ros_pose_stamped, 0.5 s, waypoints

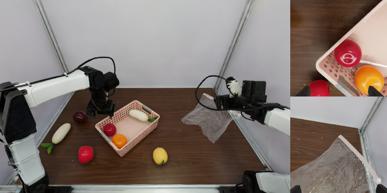R 362 -401 207, 87 -2 -49, 6 -99 15, 95. L 293 208 149, 10 7 -99, 4 -100 -7, 76. Camera -173 1 651, 78 0 -63, 0 -100 0
right_pose: {position: {x: 0.3618, y: -0.4006, z: 0.2067}, orientation: {x: 0.861, y: 0.065, z: 0.501, w: 0.050}}
right_gripper: {position: 0.0948}
left_pose: {position: {x: 0.2926, y: 0.2084, z: 0.1489}, orientation: {x: -0.998, y: -0.016, z: -0.050, w: 0.036}}
left_gripper: {position: 0.0758}

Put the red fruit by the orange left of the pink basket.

right_pose: {position: {x: 0.3618, y: -0.4007, z: 0.2068}, orientation: {x: 0.861, y: 0.065, z: 0.502, w: 0.050}}
left_pose: {position: {x: 0.2961, y: 0.1668, z: 0.1595}, orientation: {x: -0.994, y: -0.050, z: -0.052, w: 0.078}}
left_gripper: {position: 0.0761}
